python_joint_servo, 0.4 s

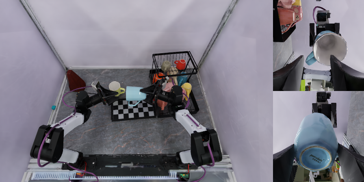R joints 11 84 47 33 -53 89, 330 -75 275, 42 91 -3, -4 -1 -100, 77. L joints -13 86 40 45 47 -90, 339 78 243, 50 -86 -1, 4 1 100, 48. Camera -94 -40 981, 53 0 -85, 0 -100 0
right.servo_j([0.194, 1.465, 0.825, 0.580, -0.932, 1.554])
right.gripper.move(0.077)
left.servo_j([-0.225, 1.504, 0.701, 0.779, 0.821, -1.577])
left.gripper.move(0.048)

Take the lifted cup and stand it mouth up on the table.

right.servo_j([0.194, 1.466, 0.825, 0.597, -0.932, 1.558])
right.gripper.move(0.055)
left.servo_j([-0.232, 1.506, 0.709, 0.776, 0.810, -1.574])
